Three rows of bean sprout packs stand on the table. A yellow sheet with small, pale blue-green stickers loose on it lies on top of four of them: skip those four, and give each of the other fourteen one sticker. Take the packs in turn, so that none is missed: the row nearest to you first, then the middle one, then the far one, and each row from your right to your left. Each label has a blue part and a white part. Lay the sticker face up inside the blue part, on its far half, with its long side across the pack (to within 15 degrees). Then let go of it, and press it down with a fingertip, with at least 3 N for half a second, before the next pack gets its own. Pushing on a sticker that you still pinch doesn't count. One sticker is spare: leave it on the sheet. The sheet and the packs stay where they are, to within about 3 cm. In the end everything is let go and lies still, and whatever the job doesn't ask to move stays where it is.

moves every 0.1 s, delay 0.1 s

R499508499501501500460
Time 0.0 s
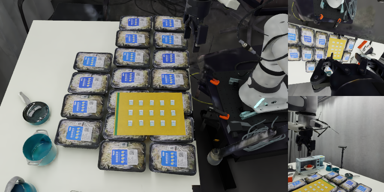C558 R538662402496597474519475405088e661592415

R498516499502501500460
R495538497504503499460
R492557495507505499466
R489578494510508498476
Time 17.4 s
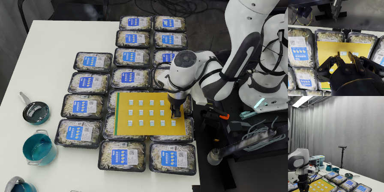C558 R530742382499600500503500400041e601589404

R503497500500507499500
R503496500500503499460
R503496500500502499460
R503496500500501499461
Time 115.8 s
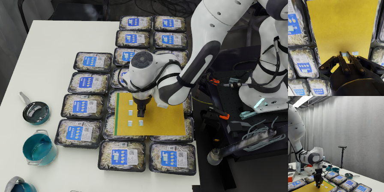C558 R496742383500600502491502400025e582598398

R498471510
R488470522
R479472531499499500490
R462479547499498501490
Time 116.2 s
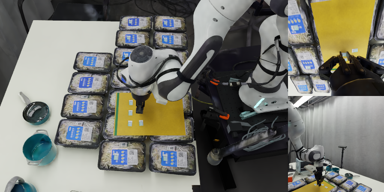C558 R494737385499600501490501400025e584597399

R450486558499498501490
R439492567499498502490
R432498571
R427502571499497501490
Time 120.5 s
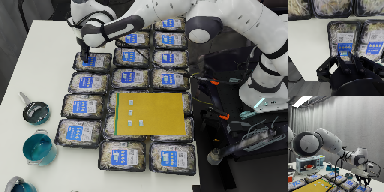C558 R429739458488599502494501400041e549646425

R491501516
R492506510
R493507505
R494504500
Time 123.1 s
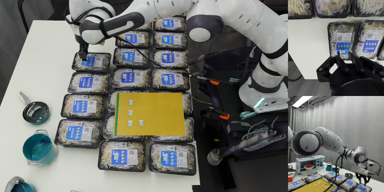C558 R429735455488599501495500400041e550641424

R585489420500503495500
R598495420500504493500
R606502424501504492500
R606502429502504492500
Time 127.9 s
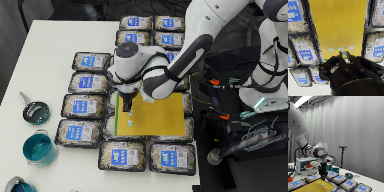C558 R480731384497600500489499401026e579600398

R424502556501497500490
R422503553
R421503552500497500490
R424505548500497501490
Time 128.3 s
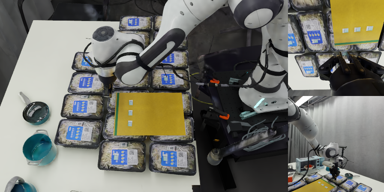C558 R459732402495600501491501400026e568610402

R426507546500497501490
R434510540
R439512535
R450513526499498500490
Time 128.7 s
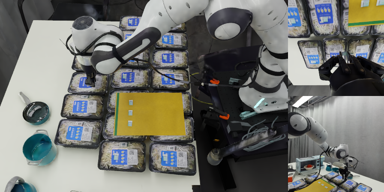C558 R440734417494600502493501400026e556625408

R457513520
R468511512499498501490
R476508506
R485504501
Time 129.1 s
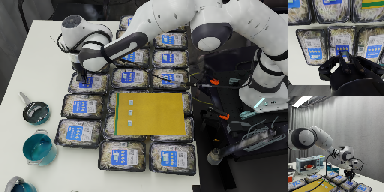C558 R430740424494600502493501400026e549640411

R491501499
R494499498
R497498498
R497499499
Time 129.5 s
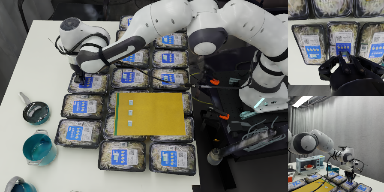C558 R427742425494600502494502400026e548645412

R498501499
R498503499
R498506499
R498506499
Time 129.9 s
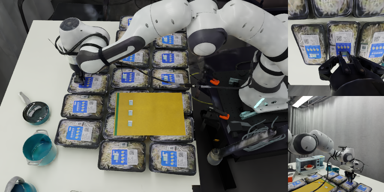C558 R427743425494600502494502400026e547645412

R499506499
R499506499
R499505499
R499506499
R499506499
R499506499
R499506499
R499493499
R499481499
R499474499499500500490
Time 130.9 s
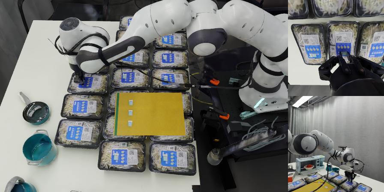C558 R427742425493600502494502400026e547646412

R500467500499502500490
R503474501499507499490
R505484502499511499490
R507494504499514499490
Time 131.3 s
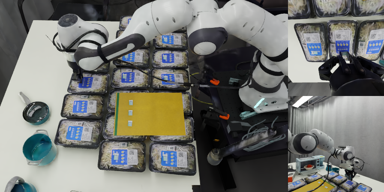C558 R426738425492600502491501400026e548645412

R507501505499515499490
R507504505500513499490
R506506504500510499490
R504505503501507499490
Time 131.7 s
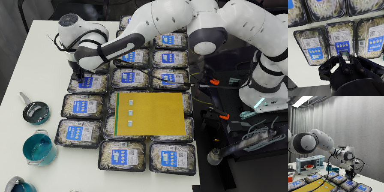C558 R427740425493600501480500402026e548645412

R502503502501504500490
R501501502501503500490
R499499502
R499499502501503501490
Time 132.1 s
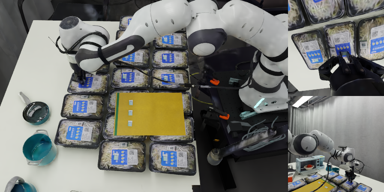C558 R428742425495600501477500403025e547646412

R499500502501502501490
R499503502
R498505502
R498505502
R498505502
R498505502
R498505502
R498505502
R498505502
R498505502
R498505502
R499502502501502501515
R498500502501502501515
R499493502501502501515
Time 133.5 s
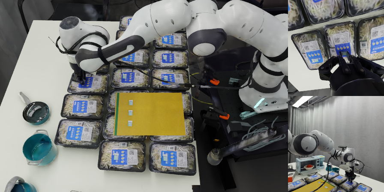C558 R428743425495600501477499403028e547646412

R498486503501502501509
R499481505
R499477506
R501480511
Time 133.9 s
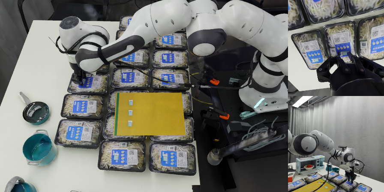C558 R427742426494600501477500403040e547646412

R503483516
R505490518
R506495518
R505498513
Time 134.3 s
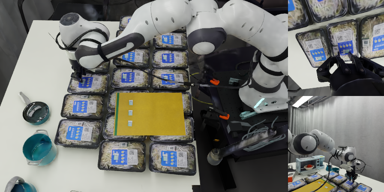C558 R427741429494600502475500403040e547646413

R505501507
R504502503
R503502501
R502501501
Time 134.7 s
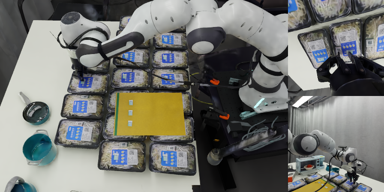C558 R428742432494600502475500403040e547646414

R501502501
R501506501
R501510501
R501509501
R501509501
R501509501
R501509501
R501509501
R501509501
R501509501
R501509501
R501495501
R502481501
R505474499
R509467497
R524466489500497499500
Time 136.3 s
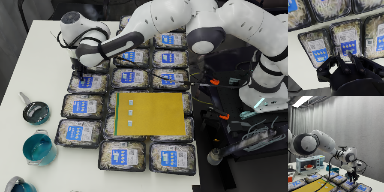C558 R427741432494600501475500403040e548645414

R539469481500495498500
R560476470501493497500
R577481462501491497500
R595486455501490496500
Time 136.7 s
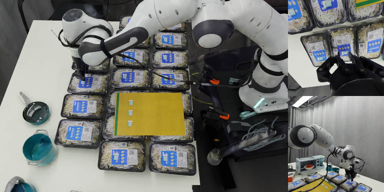C558 R433736426494600501479499402040e552634411

R607487453501489496500
R614493455501489495500
R618498458501488495500
R607502465501489497500
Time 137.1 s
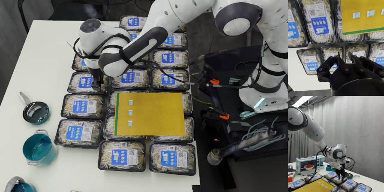C558 R454735410497600500489499401040e562616405

R594501469501490498500
R575501477501492499500
R560501483501493500500
R543501491501495501500
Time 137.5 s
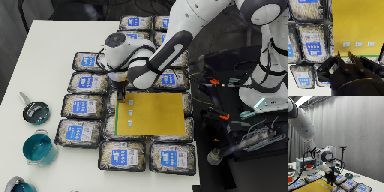C558 R477739399501600499497499400040e573605402

R531501497501496501500
R520499501501497501500
R514498503
R510497503
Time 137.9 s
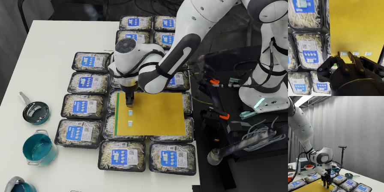C558 R484742396502600499500499400040e575603401

R509497503
R509499503
R509501503
R509503503
R509506503
R509506503
R509506503
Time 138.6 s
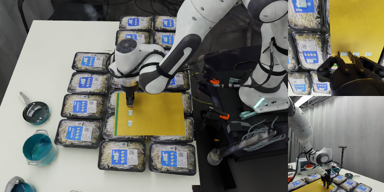C558 R485743396501600499500499400040e575603401

R509506503
R509506503
R509506503
R509506503
R509506503
R509506503
R509499503
R509493503
R509492503501498501460
R509492503501498501460
R509492503501498501462
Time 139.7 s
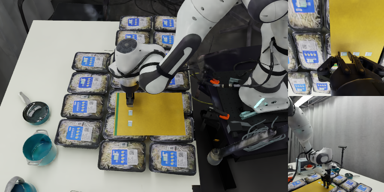C558 R484742396501600499500499400033e575603401

R509492503501498500472
R509487503501499500475
R509481502501499501475
R504474502501499501475
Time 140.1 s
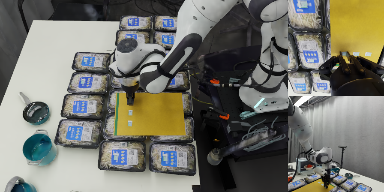C558 R485742396501600499501499400024e576602401

R501469502
R489470501
R477473500501501500490
R454479498501502501490
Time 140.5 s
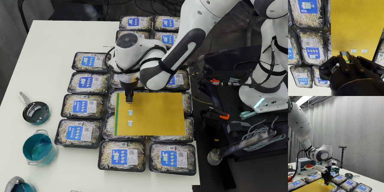C558 R483735396499600499502499400024e578601402

R437486498502503502490
R419495497502504502490
R408502497502505502490
R405509497502505502490
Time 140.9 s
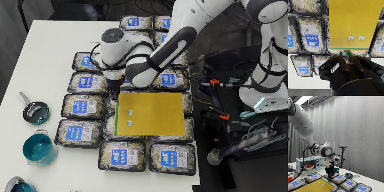C558 R466729394495600499501499400024e573605401

R405513497501505502490
R414516497501504502490
R422517496501504502490
R436517495500504501490
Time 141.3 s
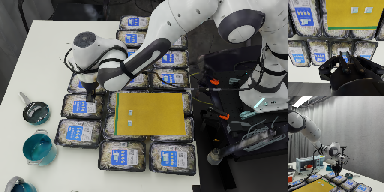C558 R442731393491600501498500400024e559621399

R447516495500504501490
R461514496499503501490
R472512496
R482509497
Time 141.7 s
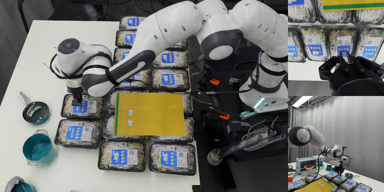C558 R429737392490599502497501400024e551636399

R489506497
R493504497499503499490
R495503497499503499490
R497502497499502499490
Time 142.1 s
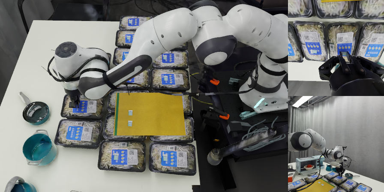C558 R426740392489599502497502400024e549642399

R497503497
R498504498
R498505498
R498504498
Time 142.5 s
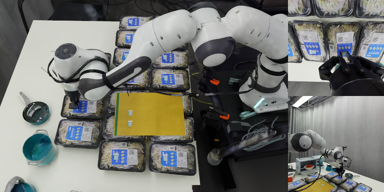C558 R426741392489599502497502400024e548644399

R498504498
R498504498
R498504498
R498503498
R499503498
